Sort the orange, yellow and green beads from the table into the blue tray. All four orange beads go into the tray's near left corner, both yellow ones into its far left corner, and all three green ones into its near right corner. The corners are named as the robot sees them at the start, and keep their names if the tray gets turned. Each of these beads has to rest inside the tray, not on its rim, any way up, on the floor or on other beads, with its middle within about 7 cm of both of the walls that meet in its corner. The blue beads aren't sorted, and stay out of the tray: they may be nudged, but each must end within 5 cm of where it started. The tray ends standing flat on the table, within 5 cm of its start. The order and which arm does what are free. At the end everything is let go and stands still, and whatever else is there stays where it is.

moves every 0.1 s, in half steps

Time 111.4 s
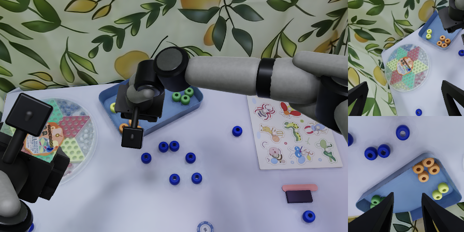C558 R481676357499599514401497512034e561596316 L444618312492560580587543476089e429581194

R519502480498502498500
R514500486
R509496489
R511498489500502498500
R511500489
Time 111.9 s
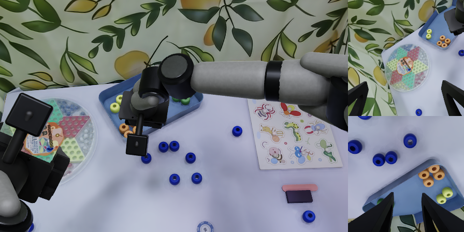C558 R484676352501599513401499512034e564595315 L444618312492560580587543476089e429581194

R509500491
R509498491
R509498493
R506498497
hold
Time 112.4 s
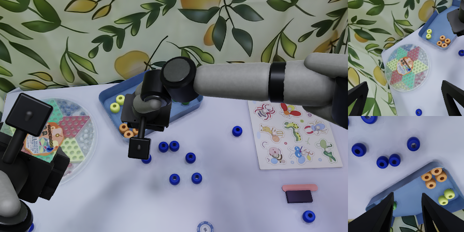C558 R485676351501599514401499512034e565594315 L444618312492560580587543476089e429581194

hold
hold
hold
hold
hold
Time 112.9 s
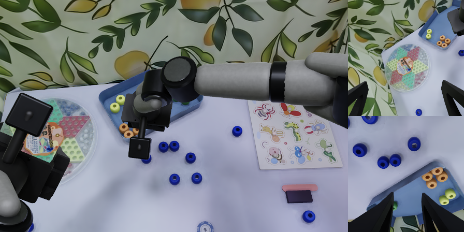C558 R486676351501599513401500513034e566594314 L444618312492560580587543476089e429581194

hold
hold
hold
hold
hold
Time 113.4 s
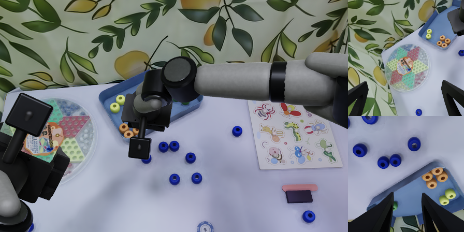C558 R486676350501599513401500513034e566594314 L444618312492560580587543476089e429581194

hold
hold
hold
hold
hold
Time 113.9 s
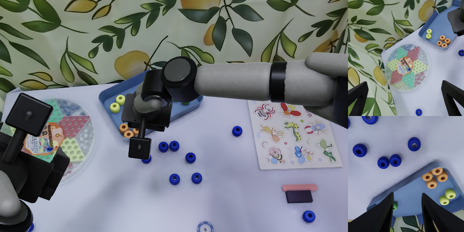C558 R486676350501599513401500513034e566594314 L444618312492560580587543476089e429581194

done
